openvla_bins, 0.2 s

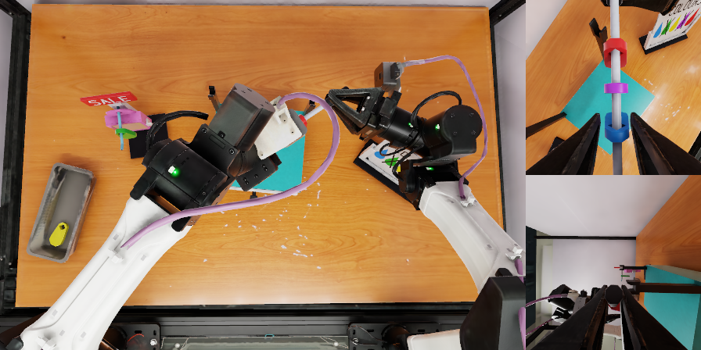R 122 -131 557, -91 -42 2, -2 10 99, 14. L 0 -48 568, 37 -19 91, 56 83 -6, 38. Camera 755, 2 -8 -100

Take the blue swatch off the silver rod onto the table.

128 128 128 128 128 128 0 128 128 128 128 128 129 72
